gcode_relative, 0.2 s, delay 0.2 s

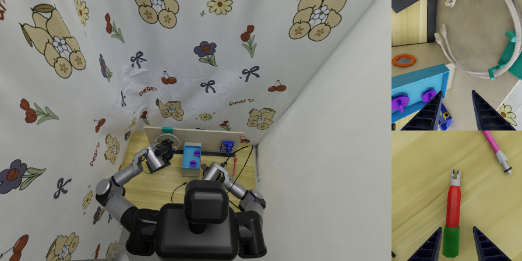R 359 -146 52, 24 -24 -94, -65 -76 2, 44. L 488 152 281, 60 -22 -77, 80 17 58, 43. Camera -82 22 1413, 52 -1 -85, 2 -100 2

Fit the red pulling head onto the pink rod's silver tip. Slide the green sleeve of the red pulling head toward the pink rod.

T1 G91 G1 X10.3 Y-18.7 Z-0.5 A1.7 B2.7 C3.9 S30.4
T2 G91 G1 X-18.0 Y-16.9 Z-12.0 A-1.7 B3.3 C2.4 S44.4
